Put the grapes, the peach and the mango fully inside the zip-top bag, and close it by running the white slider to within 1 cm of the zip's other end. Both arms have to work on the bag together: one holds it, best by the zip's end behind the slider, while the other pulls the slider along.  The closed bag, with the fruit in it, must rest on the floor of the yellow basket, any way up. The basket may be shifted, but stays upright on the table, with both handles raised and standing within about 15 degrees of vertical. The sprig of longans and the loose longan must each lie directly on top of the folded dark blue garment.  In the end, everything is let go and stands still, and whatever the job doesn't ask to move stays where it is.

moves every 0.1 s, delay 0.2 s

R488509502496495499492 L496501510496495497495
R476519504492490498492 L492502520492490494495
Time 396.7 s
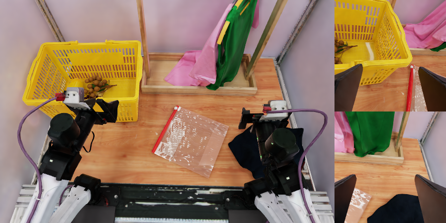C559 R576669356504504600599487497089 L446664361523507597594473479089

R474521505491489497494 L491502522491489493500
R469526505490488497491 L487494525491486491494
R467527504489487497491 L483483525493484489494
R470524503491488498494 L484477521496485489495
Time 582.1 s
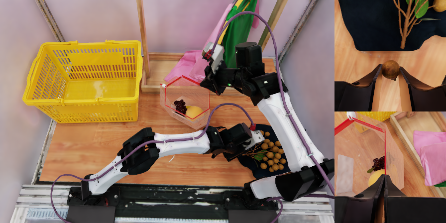C559 R527661376427549547551494586001 L569730338561577520531499405027

L513487517503500496490
L511487516503500495490
L508486515503500495490
L509485515503500494490
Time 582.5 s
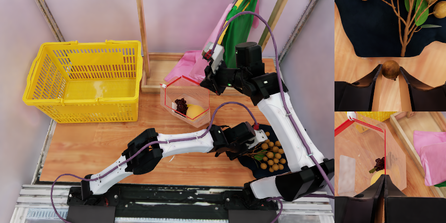C559 R527661376427549547551494586001 L571730339560577519530499405027

L509484515503499494490
L510484516504499494490
L509485515503499494490
L507489511503500495490
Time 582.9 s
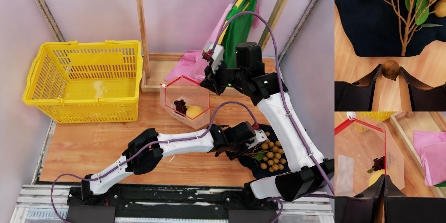C559 R527661376427549547551494586001 L571730339561577518530499405027

L505495505502500497490
L504497501
L503499498
L502499498
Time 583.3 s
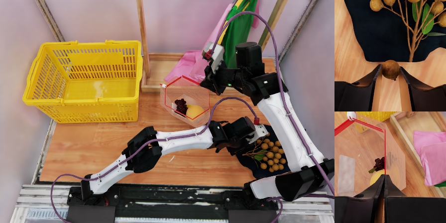C559 R527661376427549547551494586001 L573727343563575521531500405027

L501500498
L501500498
hold
hold
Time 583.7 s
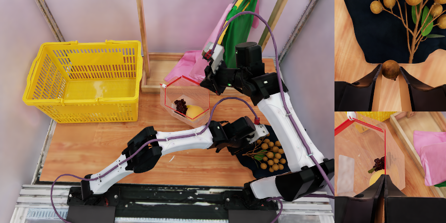C559 R527661376427549547551494586001 L573727343564574521531500405027

hold
hold
hold
hold
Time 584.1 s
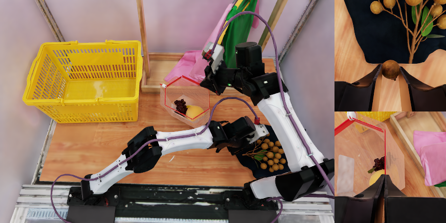C559 R527661376427549547551494586001 L573727343564574521531500405027

hold
hold
hold
hold
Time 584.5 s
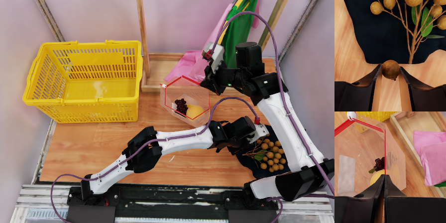C559 R527661376427549547551494586001 L574727343564574521531500405027

hold
hold
hold
hold
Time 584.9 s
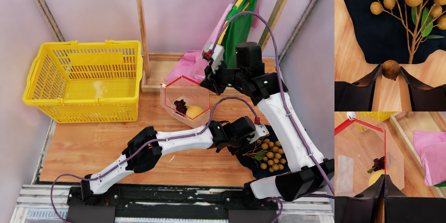C559 R527661376427549547551494586001 L574727343564574521531500405027

hold
hold
hold
hold
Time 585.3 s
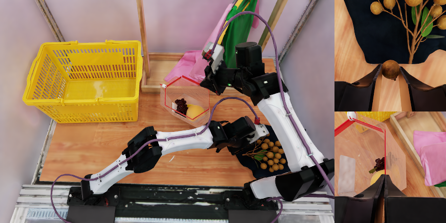C559 R527661376427549547551494586001 L573727343564574521531500405027

hold
hold
hold
hold
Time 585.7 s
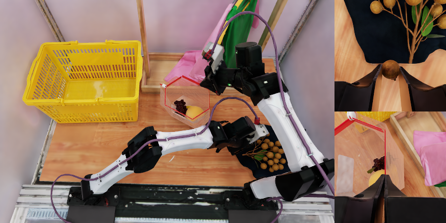C559 R527661376427549547551494586001 L573727343564574521531500405027

hold
hold
hold
hold
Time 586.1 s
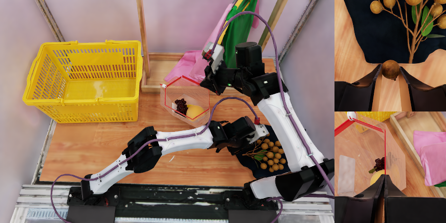C559 R527661376427549547551494586001 L573727343564574521531500405027

hold
hold
hold
hold
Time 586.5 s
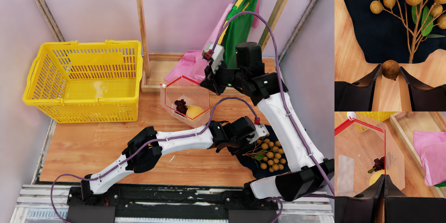C559 R527661376427549547551494586001 L573727343564574521531500405027

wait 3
L503501501
L505502502500500499490
L507503503
L507505503500500498490
L508504504
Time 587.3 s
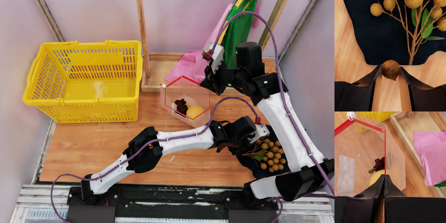C559 R527661376427549547551494586001 L574727343564574521531500405027

L509503504
L500500500500500500490
L500500500
L497500499
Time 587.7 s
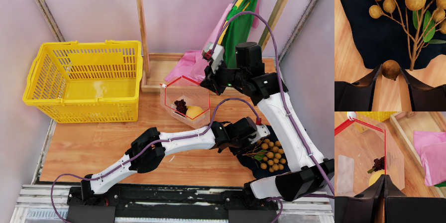C559 R527661376427549547551494586001 L576729344564574521531500405027

L497500499
L497499499
L497499500
L497499499
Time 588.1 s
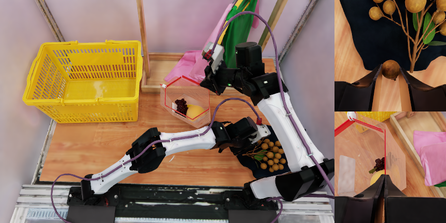C559 R527661376427549547551494586001 L576729344564574521531500405027

L498499499
L498499499
L498499499
L498499499
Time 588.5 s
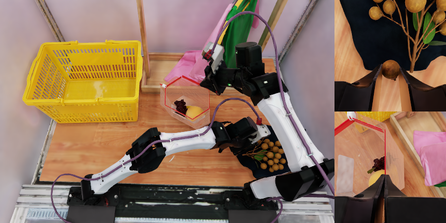C559 R527661376427549547551494586001 L576729344564574521531500405027

hold
hold
hold
hold
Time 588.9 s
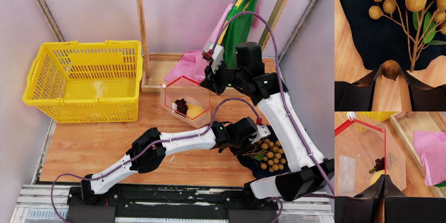C559 R527661376427549547551494586001 L576729344564574521531500405027

hold
L499498500
L500497500
L500496500
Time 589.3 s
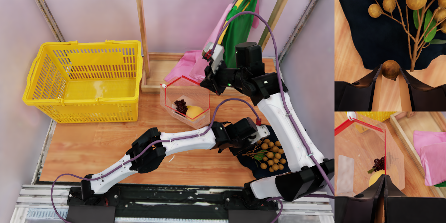C559 R527661376427549547551494586001 L576730344563575521531500405027

L500496501
L501495501
L502493501
L502493501
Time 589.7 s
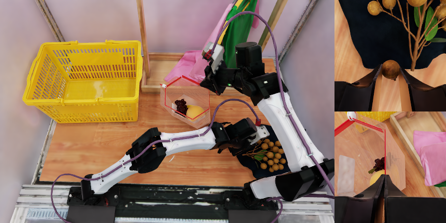C559 R527661376427549547551494586001 L575731344563575521531500405027

L502493501
L502494501
L502496501
L501497501
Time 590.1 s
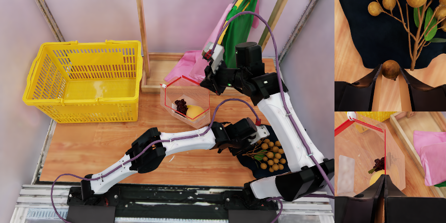C559 R527661376427549547551494586001 L575730344563575521531500405027

L501498501
L501498501
L501498501
L501498501
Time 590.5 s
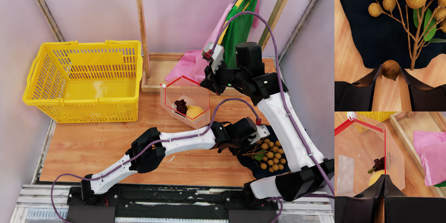C559 R527661376427549547551494586001 L575730344563575521531500405027

L501498501
L501499501
L501499500
hold
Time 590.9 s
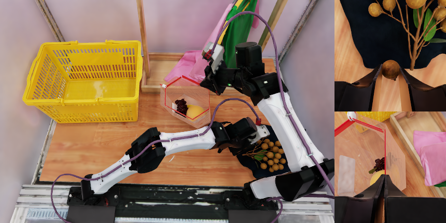C559 R527661376427549547551494586001 L575730344563575521531500405027

hold
L501498500
L501499500
hold
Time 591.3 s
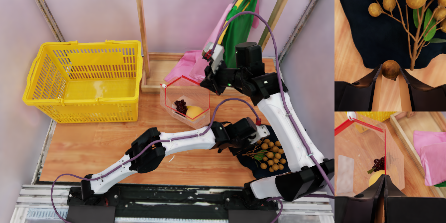C559 R527661376427549547551494586001 L575730344563575521531500405027

hold
hold
hold
hold
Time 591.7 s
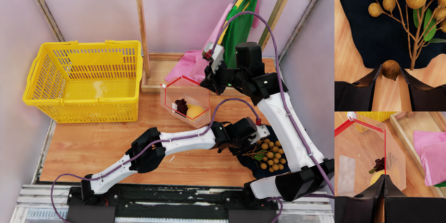C559 R527661376427549547551494586001 L575730344563575521531500405027

hold
hold
hold
hold
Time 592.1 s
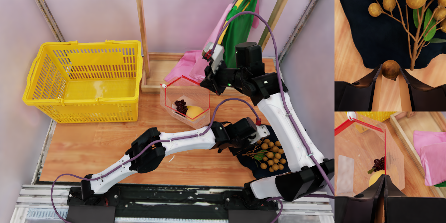C559 R527661376427549547551494586001 L575730344563575521531500405027

hold
hold
hold
hold
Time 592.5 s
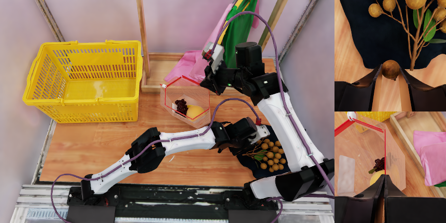C559 R527661376427549547551494586001 L575730344564574521531500405027

hold
hold
hold
hold
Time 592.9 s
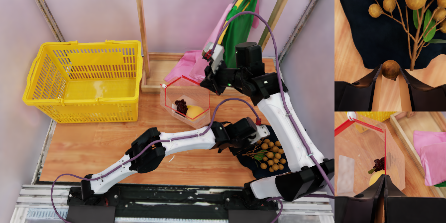C559 R527661376427549547551494586001 L576730344564574521531500405027

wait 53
L507501504501500498490
L514503507502499495490
L520505510502499494490
L521511511502499494490
